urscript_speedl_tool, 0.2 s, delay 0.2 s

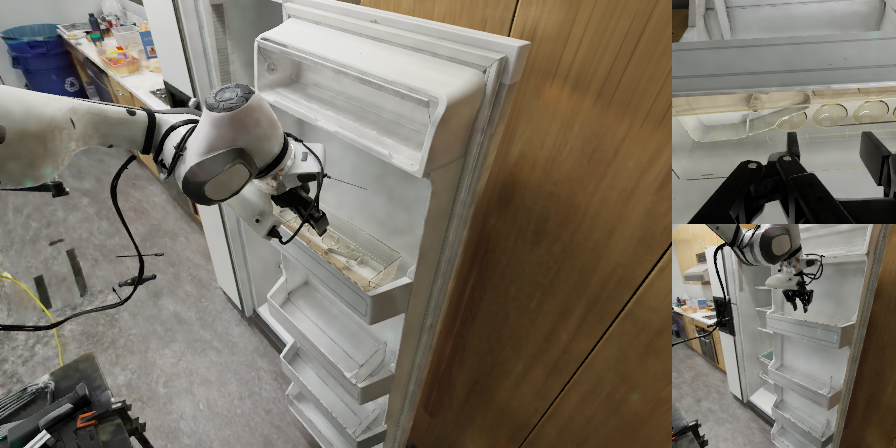R -47 523 620, 30 91 28, -65 -2 76, 49. Camera 974, 0 64 77, 100 0 0

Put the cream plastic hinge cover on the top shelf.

speedl(in_tool([0.001, -0.007, 0.030, 0.00, 0.08, 0.01]), a=5)
rq_move(114)
